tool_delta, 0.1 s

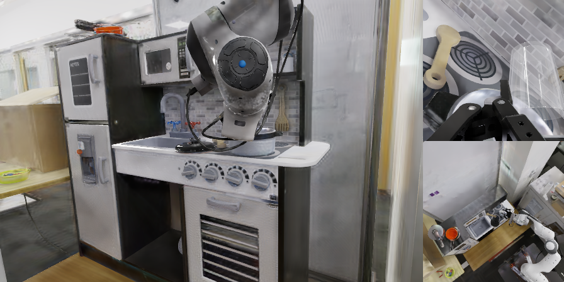R 96 45 689, 15 27 95, 85 -53 1, 47. Camera 145, -1 16 99, 100 4 0

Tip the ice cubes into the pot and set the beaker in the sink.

R514500497509495466460
